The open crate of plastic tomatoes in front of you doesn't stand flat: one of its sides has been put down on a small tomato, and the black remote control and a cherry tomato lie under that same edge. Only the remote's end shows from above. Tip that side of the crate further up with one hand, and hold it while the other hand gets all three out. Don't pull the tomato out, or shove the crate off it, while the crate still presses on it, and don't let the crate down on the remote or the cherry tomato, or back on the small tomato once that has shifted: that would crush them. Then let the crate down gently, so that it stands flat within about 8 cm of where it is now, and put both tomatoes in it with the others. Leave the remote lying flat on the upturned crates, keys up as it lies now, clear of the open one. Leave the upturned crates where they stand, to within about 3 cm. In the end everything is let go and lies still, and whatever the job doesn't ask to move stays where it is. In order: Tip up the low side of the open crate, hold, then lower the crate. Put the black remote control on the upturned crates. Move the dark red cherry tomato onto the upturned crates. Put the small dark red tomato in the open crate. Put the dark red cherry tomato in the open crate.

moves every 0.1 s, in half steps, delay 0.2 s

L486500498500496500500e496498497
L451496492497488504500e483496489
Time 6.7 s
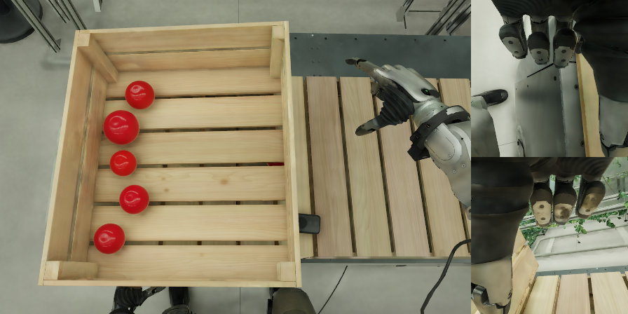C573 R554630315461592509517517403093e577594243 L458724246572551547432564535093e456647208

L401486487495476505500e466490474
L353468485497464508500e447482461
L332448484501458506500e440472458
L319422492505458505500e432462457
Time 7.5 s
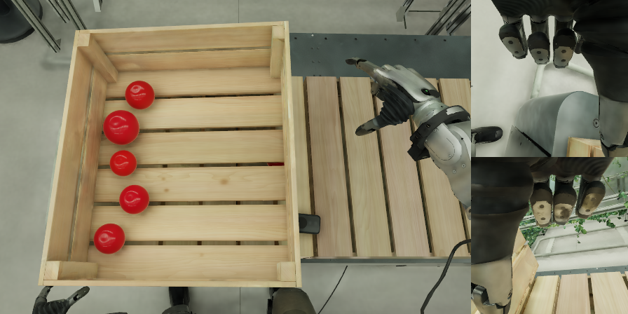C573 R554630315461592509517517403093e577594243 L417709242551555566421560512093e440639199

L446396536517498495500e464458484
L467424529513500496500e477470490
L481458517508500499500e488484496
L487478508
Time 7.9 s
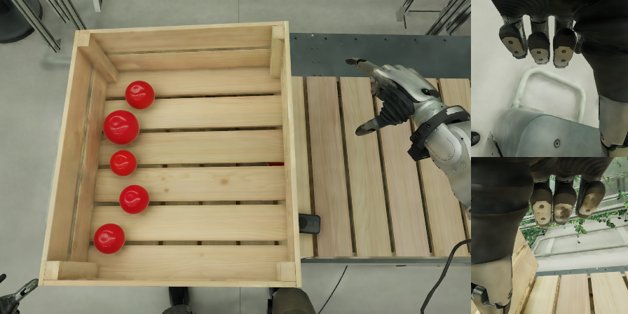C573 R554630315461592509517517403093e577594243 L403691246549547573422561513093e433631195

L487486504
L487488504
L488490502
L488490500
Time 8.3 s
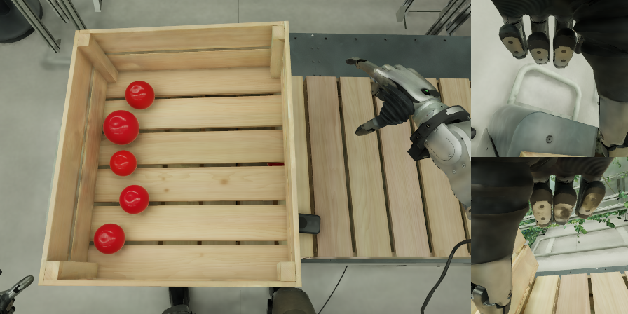C573 R554630315461592509517517403093e577594243 L402688247550545574423562514093e432630194

L490492500
L494494501
L498496502
hold
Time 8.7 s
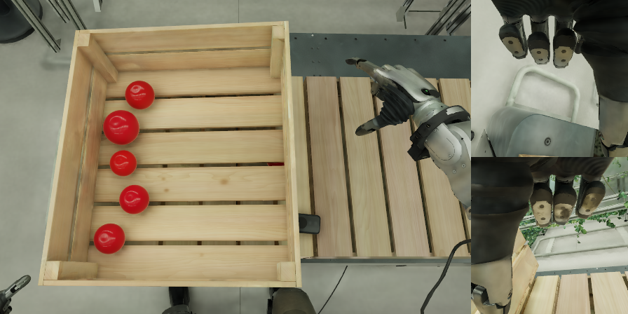C573 R554630315461592509517517403093e577594243 L401687247549545574422561515093e431629194

L497486518504504503500e495496503
L495448560514516512500e486490514
L498394615529530523500e471478528
L516338658543546535500e462466539
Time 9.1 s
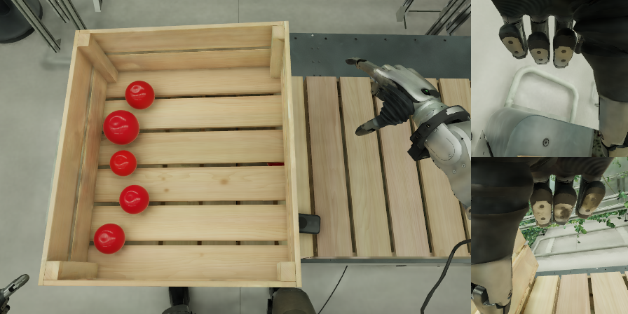C573 R554630315461592509517517403093e577594243 L401685249550545574421559517093e430628195

L542298673550558542500e458454546
L577280658552564545500e460446546
L601284629549562546500e467440543
L611310590544556543500e474442534
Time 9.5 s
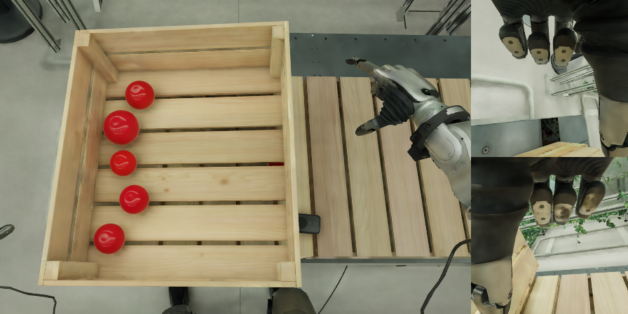C573 R554630315461592509517517403093e577594243 L403657275561540568421533551093e424622201

L603350556535546536500e482452526
L572404530523532524500e489468517
L536450514513516510500e496486510
L511476506506504503500
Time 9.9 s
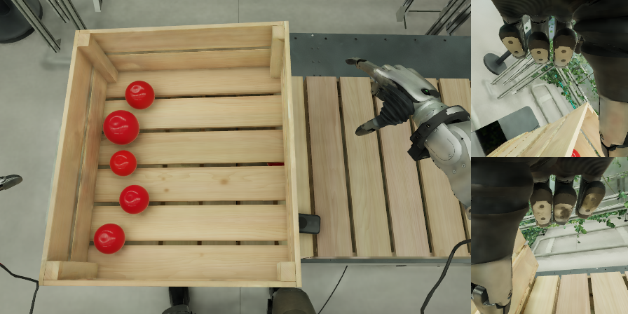C573 R554630315461592509517517403093e577594243 L420627290571542556438500579093e420613207

L503486505
L501486504
L497486504
L497488504
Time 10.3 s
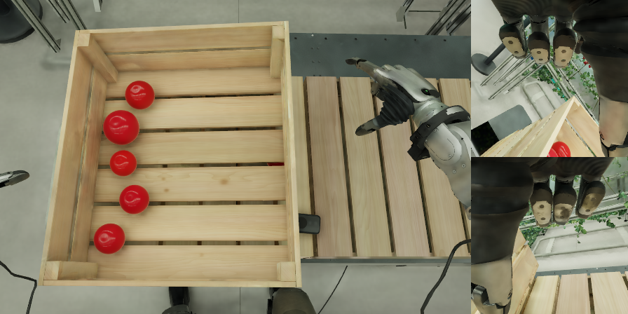C573 R554630315461592509517517403093e577594243 L423624291573543553442497582093e419611208

L497488504
L497490504
L498496502
hold
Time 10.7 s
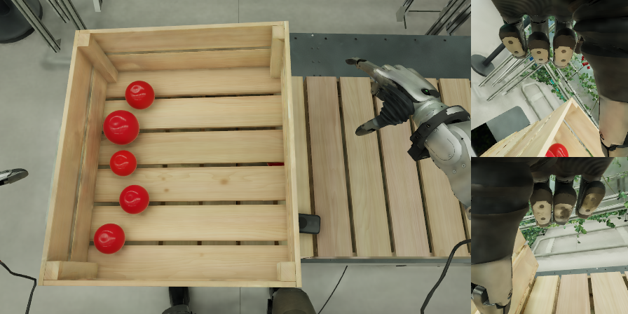C573 R554630315461592509517517403093e577594243 L423623292573543554442496581093e419611208

hold
L500500502e500502500
L505502505504504501500e501508504
L515506510506508503500e503516509
L528514516507512505500e506526515
L541516523509518507500e508532524
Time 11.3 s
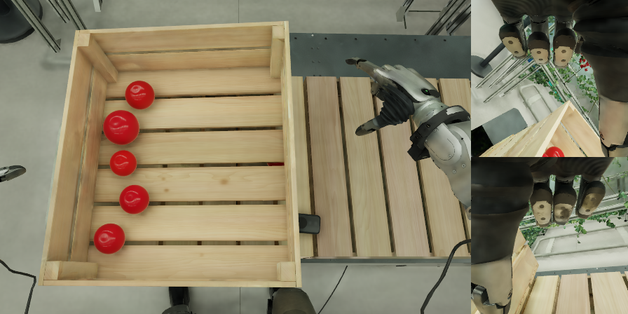C573 R554630315461592509517517403093e577594243 L424622293573541555442494581093e419612209

L558518529513524510500e511536532
L580518535514530514500e514536543
L603514538517538521500e518536553
L628512538518546525500e523532562
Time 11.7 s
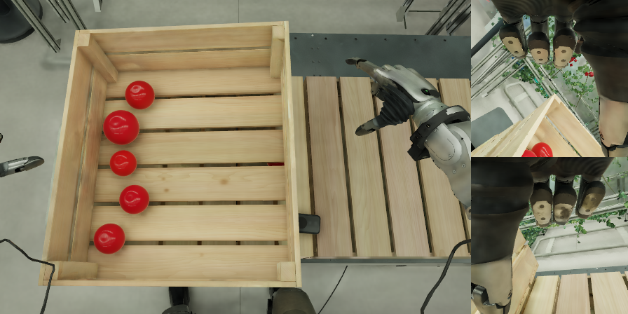C573 R554630315461592509517517403093e577594243 L431622297577539551451485586093e421617214

L650506536521552532500e529526573
L672502529524560538500e534518582
L690496515527566545500e541506587
L701494499532570552500e547494590
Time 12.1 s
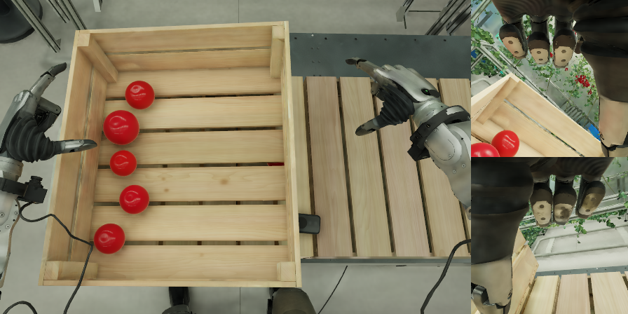C573 R554630315461592509517517403093e577594243 L452620305583543536478466591093e425622225

L703494481539572561500e551482589
L700504462544572568500e555470586
L686512448547570574500e558458580
L665524439549568576500e560450570
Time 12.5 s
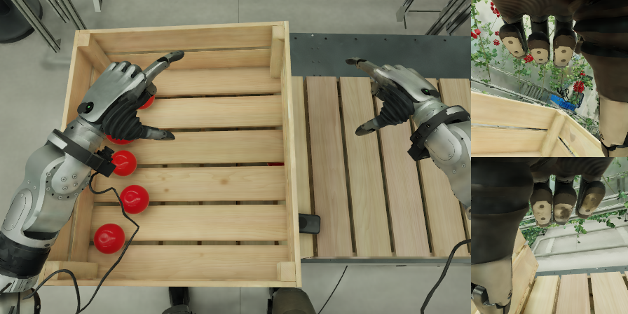C573 R554630315461592509517517403093e577594243 L486615306577562515527446580093e433620241

L637534436552562579500e561444560
L613544439552556579500e559442550
L587550447553550577500e557442539
L563548459550542571500e554446531
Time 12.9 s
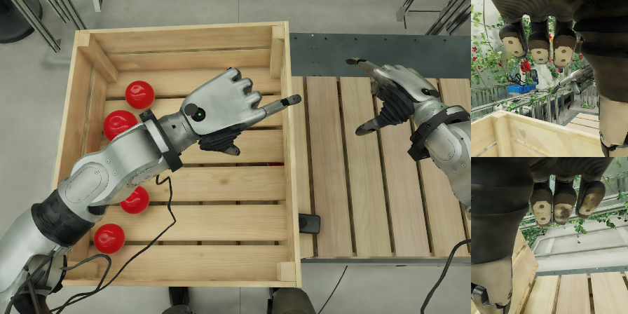C573 R554630315461592509517517403093e577594243 L513615297550586514575450542093e443611254

L541546472547534564500e545452521
L525538482540526553500e538460514
L516530488530520541500e531468509
L509520493520512527500e521480505
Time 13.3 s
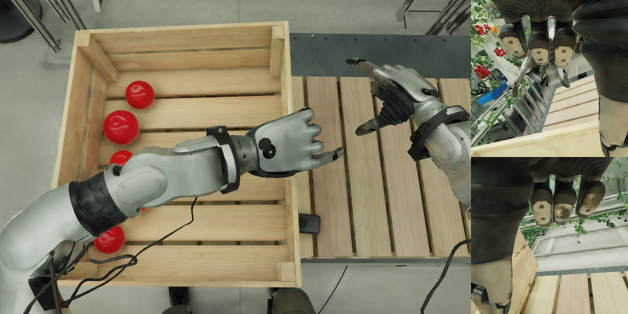C573 R554630315461592509517517403093e577594243 L524621291519593532597476510093e452602259

L505512497510506516500e512488502
L502504498505504507500
L505500497
L505500497
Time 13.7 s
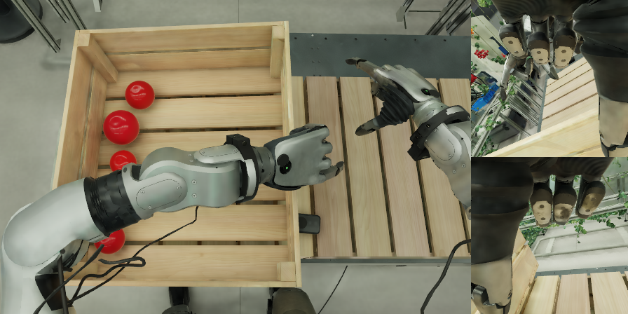C573 R554630315461592509517517403093e577594243 L525625290508591541599490502093e455599260

L504498499
L504498499
hold
hold
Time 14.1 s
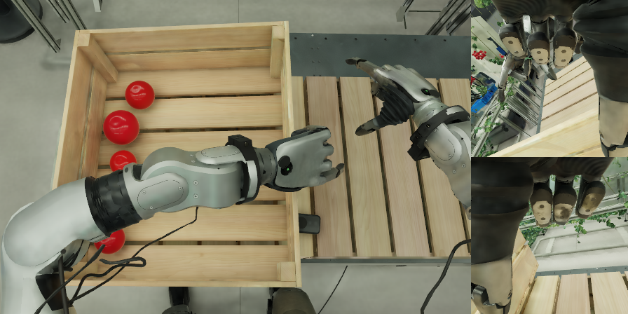C573 R554630315461592509517517403093e577594243 L526624289508591542600491500093e455598260

hold
hold
L500512500500500500468
L502524500500500500468
L502534500500500500488
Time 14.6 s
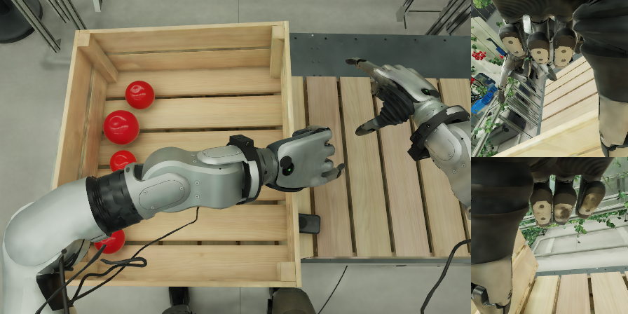C573 R554630315461592509517517403093e577594243 L526625289508590542600491500083e455598260

L502536500
L502536500500500498482
L502536500498500498481
L502536500498500498492
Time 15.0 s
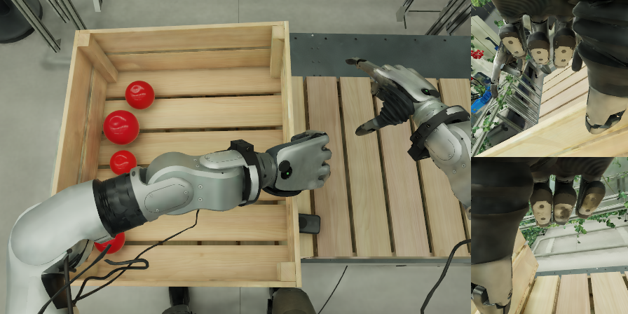C573 R554630315461592509517517403093e577594243 L526630289508590542600492500056e456601260

L502530500
L504530501500498500494
L504532499500498500494
L502526498
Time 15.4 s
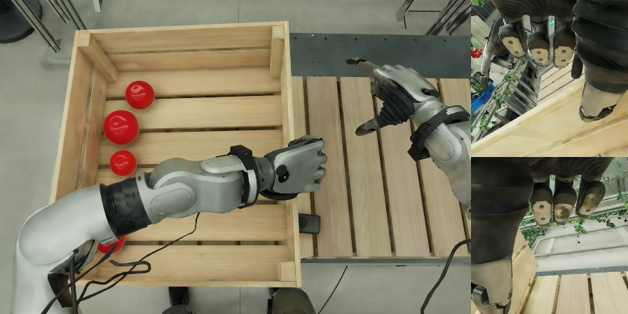C573 R554630315461592509517517403093e577594243 L526635290508590542600491500041e456604260

L500516498
L502508500
L502506498498500498465
L500506498498500498465
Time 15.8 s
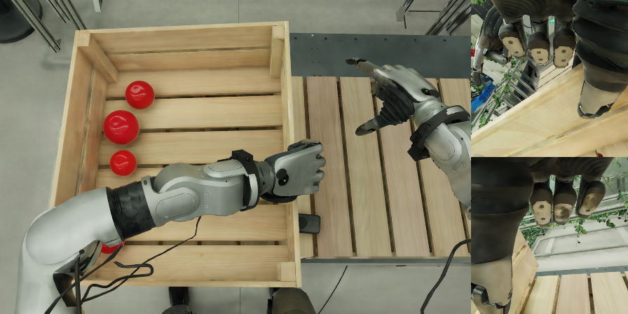C573 R554630315461592509517517403093e577594243 L527638290507590543600492500037e456606260

L501506496498500498493
L500504498
L500504498
L500504498
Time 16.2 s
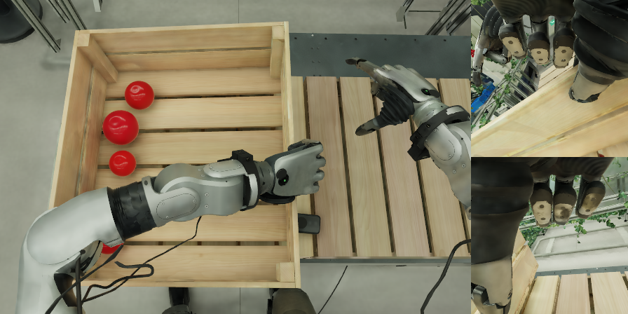C573 R554630315461592509517517403093e577594243 L527639290508590543600491500007e456606260

R498502490500498502500 L498500498
R495506477499494504500 L496498497
R493506469499492504500 L496496497
R487500470501490506491 L494490499498500498496
R487500470501492506491 L494486501499500496496
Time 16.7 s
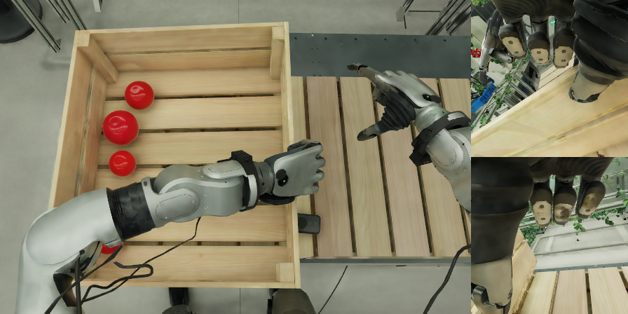C573 R555632312461592508518516403093e577594241 L527639290508590543600491500007e456606259

R489502470501492508500 L492480501497500493496
R489502468501492506500 L491476503499498492496
R490500476501492506500 L493474507501498492496
R490498476501492506494 L492466511502496490496
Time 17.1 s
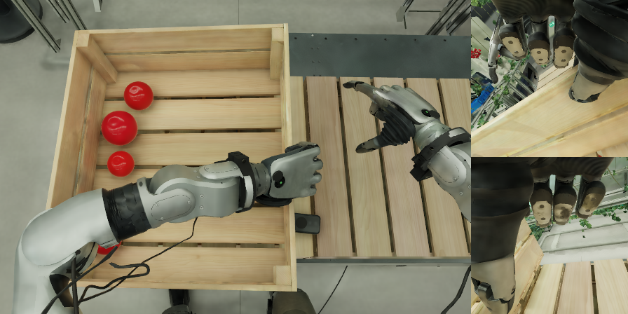C573 R554633307459591506522516404085e579592238 L526638289509590542600490499007e455606259

R490500474501492506494 L492458513502496488496
R491504466499492506500 L490454513502496486496
R489504468499492506500 L490452511504496486496
R489504468499492508500 L495450509504498484496
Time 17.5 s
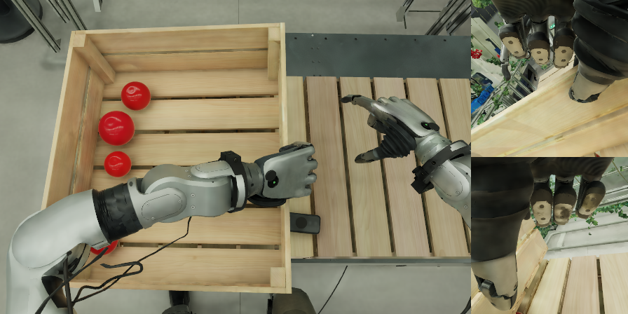C573 R553634302456590504525517405079e580591236 L524637288511591540599488499007e452606259

R492502476499494506500 L499454508504500486496
R492502476499494506494 L499452508504500484496
R492502472499494506494 L495448507504500484496
R491506466499492506500 L493442507505500483496
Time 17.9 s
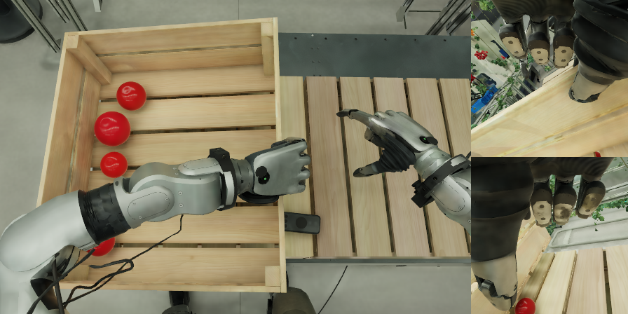C573 R552635297454589502529517406078e580589233 L521634289514591540599485500008e450605258

R491506466499492506500 L493440507507500483496
R491506466499490506500 L493438507507500483496
R494506473499492504500 L497444506506500485496
R492506472499494504493 L495444507507500483496
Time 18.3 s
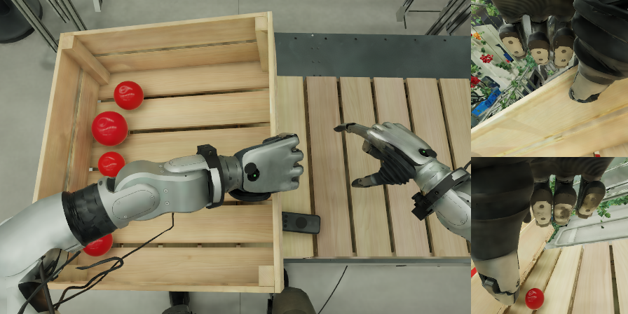C573 R550636292451587500532517407073e580588232 L519630289518590539598480501008e447605257

R492508470499494504493 L495442507507500483496
R491510464497492504500 L491438509507500481496
R491508464497490506500 L491438507507500481496
R494508463497492506500 L491436507507500481496
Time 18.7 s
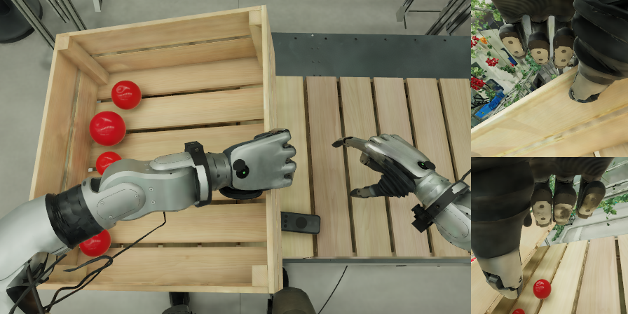C573 R549637288449586498535518408066e581587230 L516627289522589539597476501008e444604256

R494508471499494504500 L495442505507500483496
R494508471497494504494 L497444506507500483496
R493508469497492504494 L495442503507502483496
R494512463497492506500 L493440503507502483496
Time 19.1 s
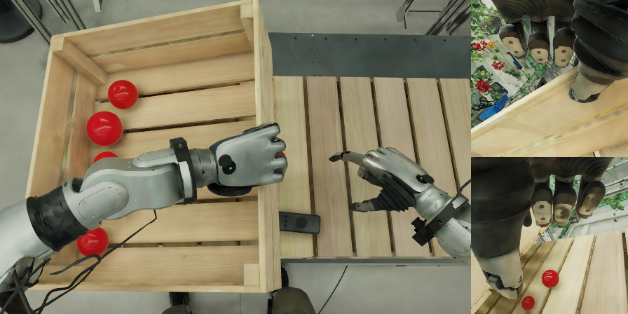C573 R548638283448585495538519409064e581586229 L513623289526588540596471502008e441603254

R494512463497492506500 L493440503507502483496
R493510467497492506500 L495442503507502483496
R494508471495494503500 L497446504507502483496
R494508473495496503495 L499448504508502485496
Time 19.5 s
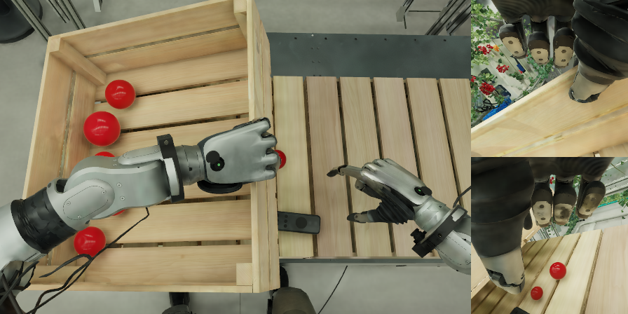C573 R548639278446584493542519411060e581586228 L511620289529587539595467502008e439602253

R496510471495496503495 L500450502508502485496
R496510473497496504500 L500450502508502485496
R496508475497496504500 L500450502508502485496
R495508477495496503500 L502450502508502485496
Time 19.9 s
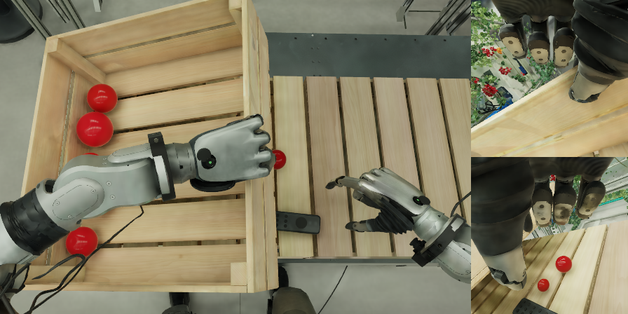C573 R547639274445583491544520412055e581585227 L509618289531587539594465502008e437602252

R495508477495496503500 L502452502508502485496
R497508477495498503500 L502452502508500487496
R499510478495498503500 L504452503508500487496
R497508479495498503500 L504454503506502487496
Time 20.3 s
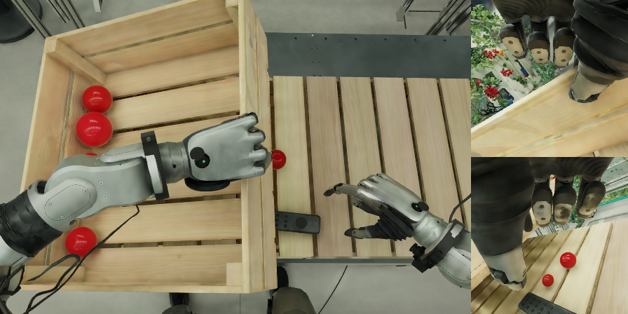C573 R546640272445583490546520414055e581585227 L508617289533586539593463502008e436601251

R499506484 L504454503508502487496
R499508484 L503454505508502485496
R499508484495500503500 L504454503508502485496
R499508482 L504454503508502487496
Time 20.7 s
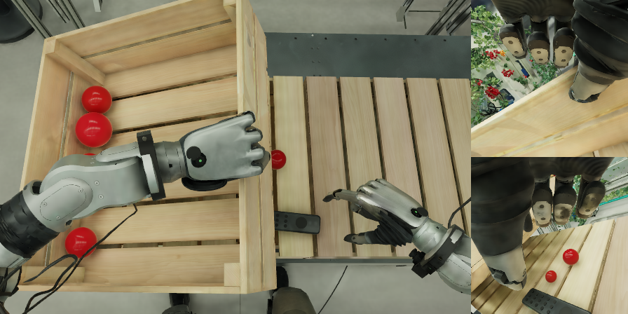C573 R546640270444582489547520414055e581586226 L507616289533586539593463502008e436601251

R499508480495498503500 L504454503508502487496
R499508478 L504454503508500487496
R497508479 L504454503508500485496
R499510480495498503500 L504454503508502485496
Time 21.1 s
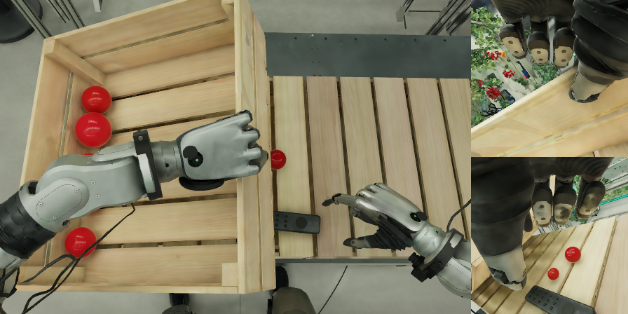C573 R545641268443581488548521415055e581586226 L507615289534585539592462502008e435601250

R499508484 L505454505508502485496
R500506486 L505454505508502487496
R502506490 L508456503508502487496
R502506490 L508456503508502487496
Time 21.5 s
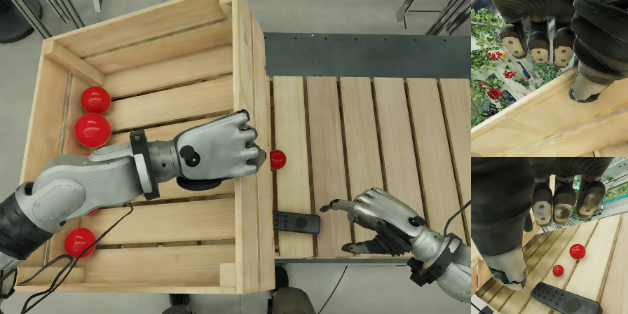C573 R545641266442581487549521416055e581586225 L506615289535585539592461502008e435601250

R502506490 L508456503508502487496
R502506490 L508456503508502487496
R501506492 L508460501508502489496
R501504494 L510468500507502491496
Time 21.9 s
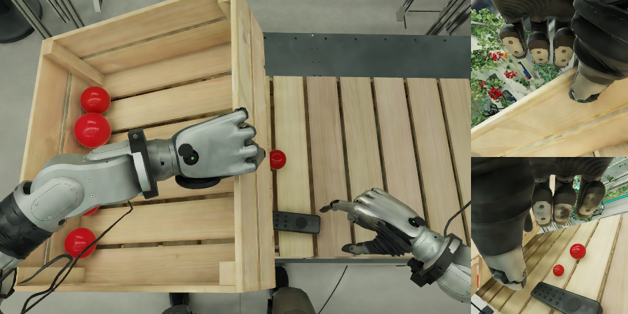C573 R545641266442580486549521416055e581586225 L506614290535585539592461503008e435601250

R501504496 L508478499505502493496
L504488499
L504494499
L502498498
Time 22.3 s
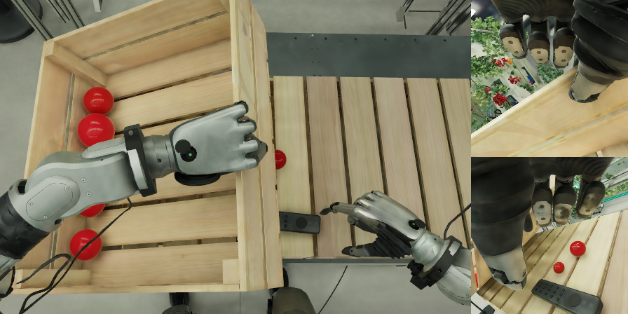C573 R545642265442580486549520415055e581586225 L506610290538582542590457502008e435600250

L502500498
hold
hold
hold
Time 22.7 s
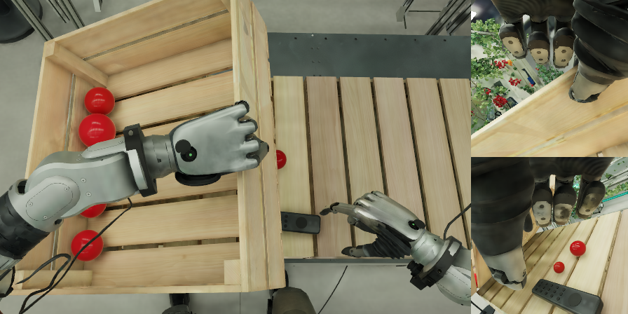C573 R545642265442580486549520415055e581586225 L507609290539582542590456501008e435600250

hold
R493514503497512491500
R487528508494524485500
R480534513495534481500
R479536517495536479500
R480538513494536477500
